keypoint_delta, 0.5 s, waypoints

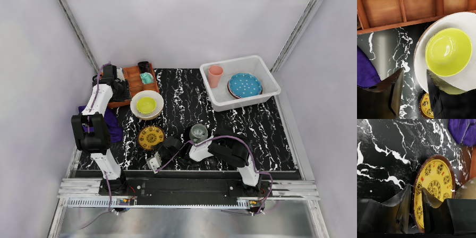R -136 953 379, -86 49 15, -32 -74 59, 16. L -279 833 618, 11 84 53, 98 -19 10, 32. Camera 975, -1 86 51, 100 1 0

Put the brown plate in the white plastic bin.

R505505504499493509509518490 L500500500505499501496501500
